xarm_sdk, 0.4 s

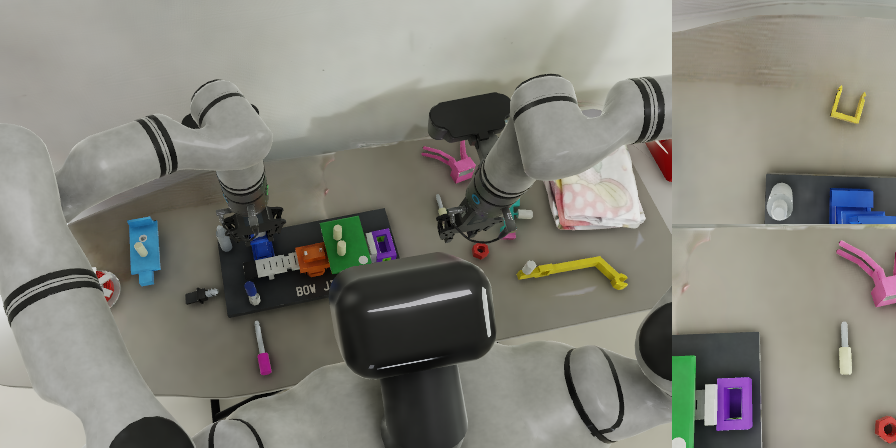R 281 -168 132, 17 1 -98, 3 -100 0, 29. L 363 123 76, 11 0 -99, 5 -100 0, 28. Camera -61 85 870, 47 -9 -88, -20 -98 0
right.set_servo_cartesian([281.3, -167.8, 132.5, -179.8, -10.0, 1.5])
right.set_gripper_position(396)
left.set_servo_cartesian([363.3, 122.9, 76.2, 179.9, -6.1, 2.7])
left.set_gripper_position(389)

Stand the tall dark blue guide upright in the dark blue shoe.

right.set_servo_cartesian([281.4, -167.8, 132.6, -179.8, -10.0, 1.5])
right.set_gripper_position(388)
left.set_servo_cartesian([363.2, 122.8, 75.3, 179.7, -11.6, 2.3])
left.set_gripper_position(0)
